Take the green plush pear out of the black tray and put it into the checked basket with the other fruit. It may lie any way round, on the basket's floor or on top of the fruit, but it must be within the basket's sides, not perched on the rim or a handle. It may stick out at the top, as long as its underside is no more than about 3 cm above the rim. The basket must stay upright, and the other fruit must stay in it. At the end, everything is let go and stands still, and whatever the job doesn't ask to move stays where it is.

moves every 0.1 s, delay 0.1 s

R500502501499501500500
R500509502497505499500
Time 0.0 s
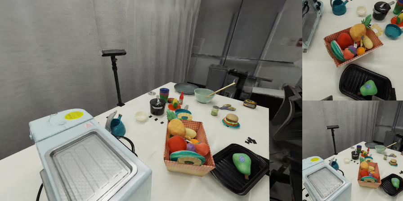C528 R584557317443570542561502579075

R500519505493511498500
R501532507489518497500
R502547509484525495500
R505559510482531493500
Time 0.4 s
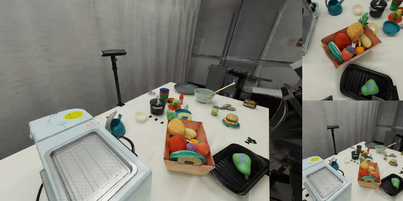C528 R583560320447572545570507571075

R509567509481535492500
R514573507481539491500
R518576505483541490500
R521575505486542490500
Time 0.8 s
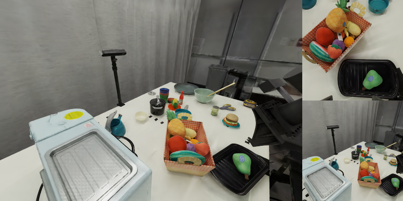C528 R583579324470583547592511538075

R524571504489542490500
R526566502491540491500
R526560501494536491500
R526553500496532492500
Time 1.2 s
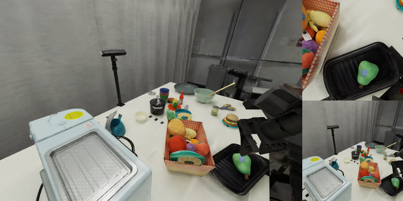C528 R587593326491588547600507507075

R524545498497526492500
R522535497498519493500
R519527496498512494500
R517522494497508495500
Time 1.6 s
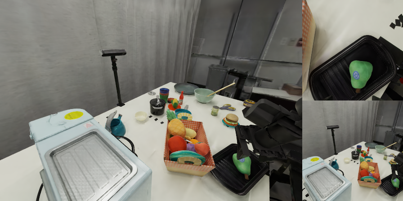C528 R589599328502587549599505488075

R516521493496505494500
R516521492496504494500
R516521491496503494500
R516521491496503494500
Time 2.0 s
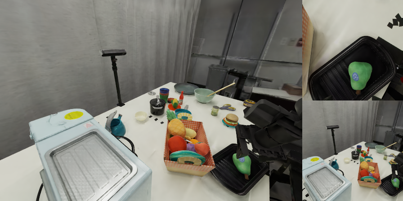C528 R590600328503587549599505485075

R513517493496502495500
R507510496498501497500
R503503498
hold
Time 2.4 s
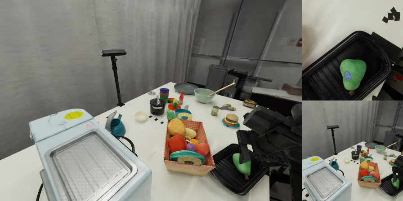C528 R593605327508588546599500483075

hold
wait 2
R503511505
R505521509
R508524509
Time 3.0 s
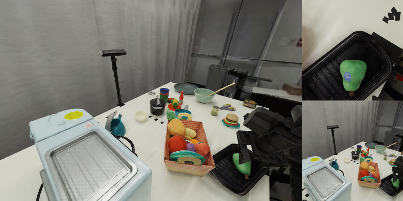C528 R594608329507588548598502481075

R508523506497499497500
R503519506498498498500
R500516507
R500512505499497500500
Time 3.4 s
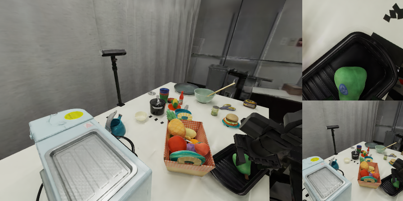C528 R595614331509588547598500480075

R501510503498497499500
R500509503498497499500
R498510503498497500500
R497509504
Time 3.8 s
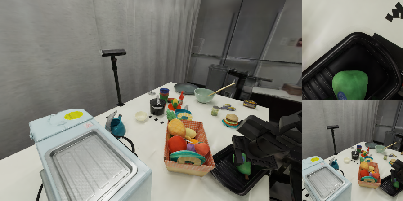C528 R595617332510588547598499481075

R497507503
R497507502498498500500
R496504502498498500460
R496502502499498501460
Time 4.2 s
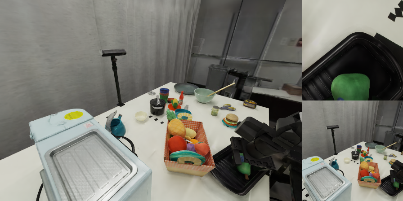C528 R596620333511588546598498481060

R495499503500498502460
R495498503500498502460
R496498502499498501460
R496498502499498501460
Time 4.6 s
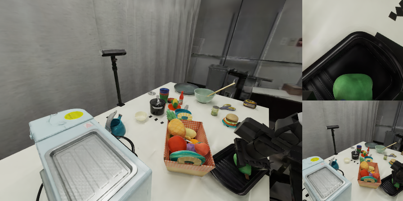C528 R595620333510588546598499481043

R496498502
R496498502
R496498502
R496498503
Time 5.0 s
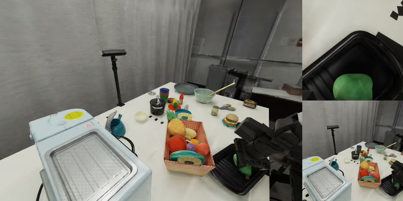C528 R595620333509589545598499482043

R496498503
R497498503
R499498502
hold
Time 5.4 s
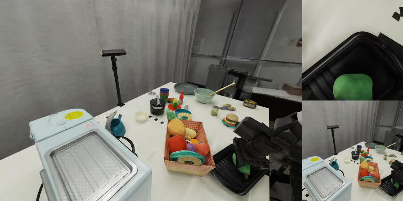C528 R594620333508589546598500483043

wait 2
R498489502
R496478504
R487463510502501503490
R479450515503502507490
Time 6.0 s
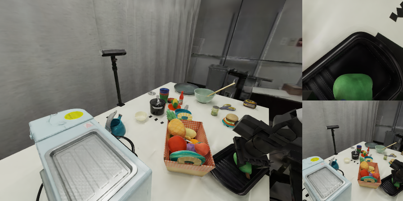C528 R594616333512590542598495483043

R468441521505504511490
R459436525506505514490
R452440527506506516490
R448447526505507516490
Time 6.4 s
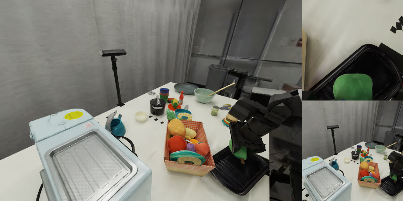C528 R584598341505589545598504480043

R451465522503507513490
R455482517500506510490
R459491512498505508490
R458494513499505508490
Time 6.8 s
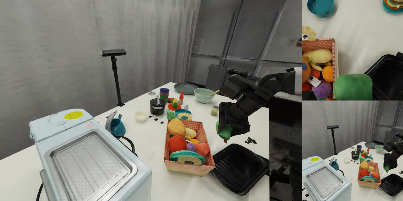C528 R571588350498588547596515475043

R455494514500505509490
R457496513501505508490
R468499507500504506490
R474506504499503505490
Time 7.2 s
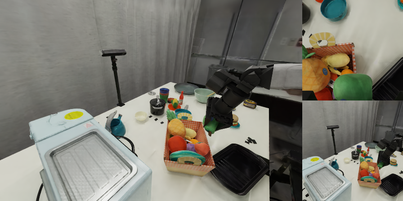C528 R559586356494587548593522472043

R478510503499503504490
R479512503499503504490
R482512501499502503490
R483509500500502503490
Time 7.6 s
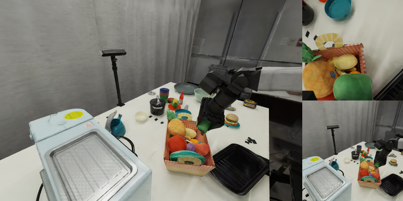C528 R554589358493588548592524470042

R484506500500501503490
R484505500500501503490
R485506500500501503490
R486507499
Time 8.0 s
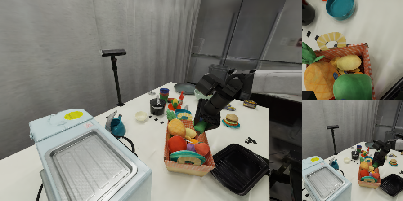C528 R552590360492587548592526469042

R487507498
R488505497
R490503496
R492502495
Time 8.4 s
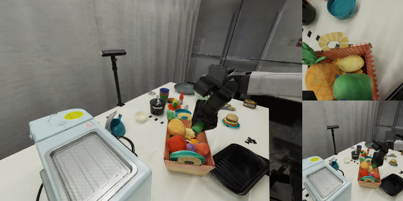C528 R550592360491587548591526469042

R493502495
R493503495
R493503495
R495503495
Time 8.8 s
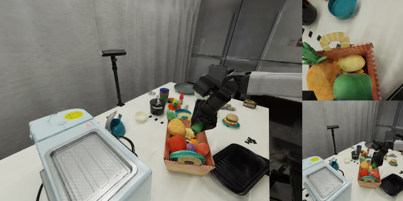C528 R549592360491587548591527469042

R497502497
hold
hold
hold
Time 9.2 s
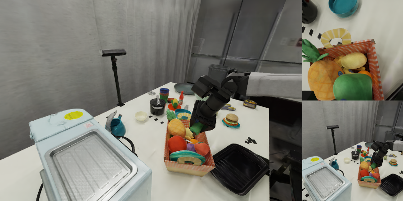C528 R548592359491587548591527468042

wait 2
R501510498
R502518495
R504523493
R507522490
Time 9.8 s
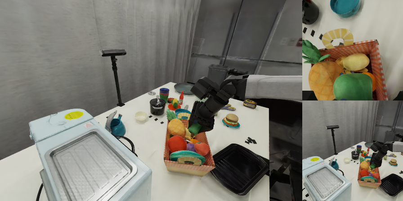C528 R548597359490587548591527468042

R502513494
R501510495
R502510494
R503511494
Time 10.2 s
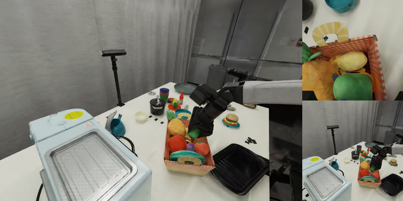C528 R547600359490587548591528468042

R503511496
R502512497
R504512496
R504513495
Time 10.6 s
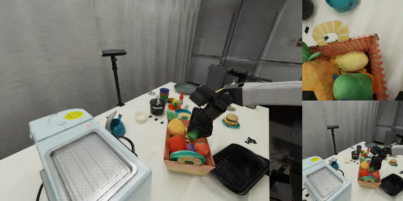C528 R547600359489586549590529469042

R504515495
R504515495499500498515
R505514495499500498515
R506513494498500497514
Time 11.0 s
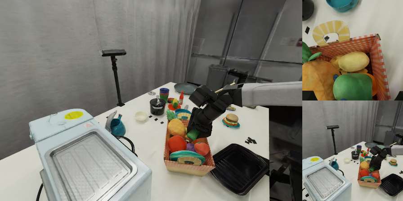C528 R546602359489586549590530469056

R505510495
R504509495
R504509495
R504509496
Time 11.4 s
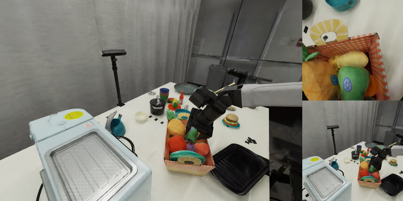C528 R547602359489587549590529469055

R504508496
R503505498
R502502499
hold
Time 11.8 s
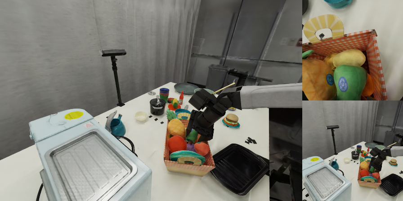C528 R547604358490587548591527468055

hold
R499495501
R498490503
R497478504
R493466507502500502500
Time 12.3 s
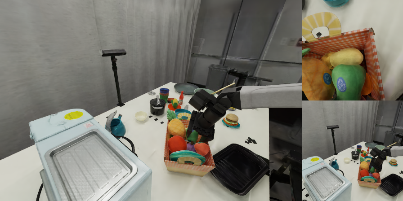C528 R549605357493589545592523468055

R492451508504500504500
R492441508505500505500
R499439502505500505500
R503438498505500505500
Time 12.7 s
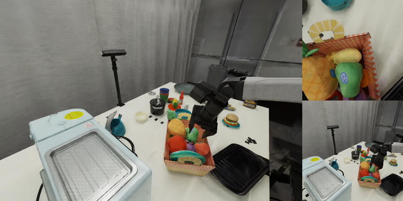C528 R549594356494589545592522467055

R511441491505500505520
R512433489507500508520
R508438493508500509508
R503452498507500508500
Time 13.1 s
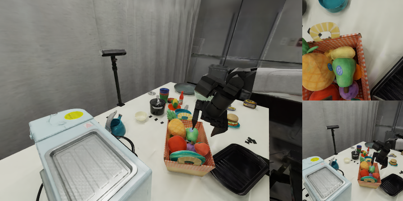C528 R554584352495589544592522468075

R500471501505501505500
R501483500503501503500
R500483501503500503500
R500482501503500503500
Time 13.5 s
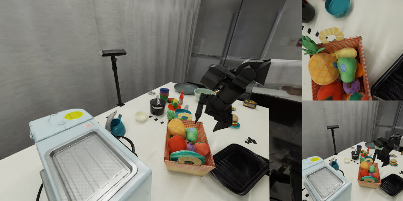C528 R554582352494589546592523467075

R499481501503500504500
R499482501503500504500
R500485501503500503500
R500493501
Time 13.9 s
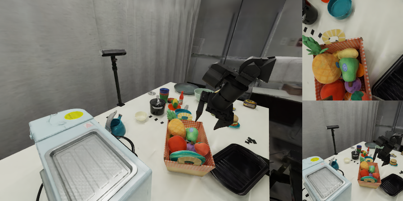C528 R554577352490587548591528468075

hold
R500506500
R500506500
R500505500
R500505500
R500504500
R500504500
R500504500
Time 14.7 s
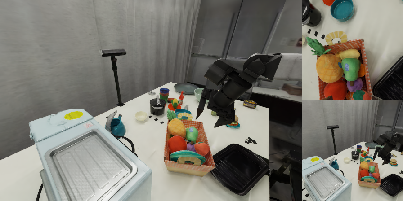C528 R554577352490587549591528468075

R500504500
R500504500
R500503500
R500503500
R500503500
R500503500
R500503500
R500503500
R500503500
R500503500
R500503500
R500502500
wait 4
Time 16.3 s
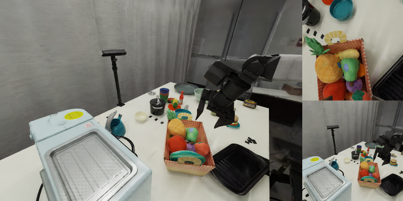C528 R554577352491587549591528468075

hold
hold
hold
hold
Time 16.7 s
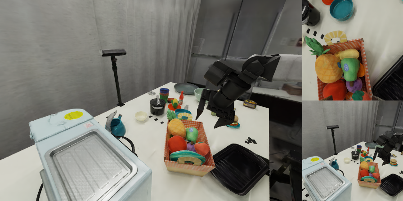C528 R554577352491587549591528468075

done
